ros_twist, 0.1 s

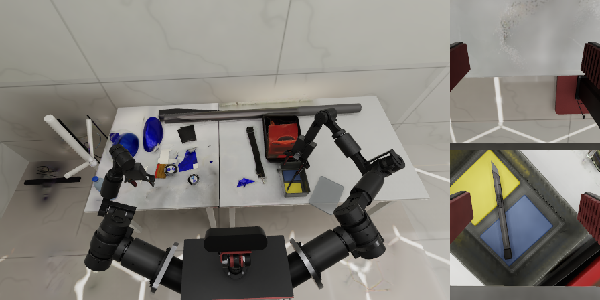R 463 -347 123, -21 23 -95, 69 72 2, 84. L 392 458 140, 3 0 -100, -2 -100 0, 86. Camera -163 12 1289, 55 0 -83, -3 -100 -3

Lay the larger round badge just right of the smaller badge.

right_twist: {linear: {x: 0.000, y: 0.000, z: 0.000}, angular: {x: 0.00, y: 0.00, z: 0.00}}
right_gripper: {position: 0.086}
left_twist: {linear: {x: 0.145, y: -0.146, z: -0.113}, angular: {x: 0.07, y: 0.16, z: -0.86}}
left_gripper: {position: 0.086}
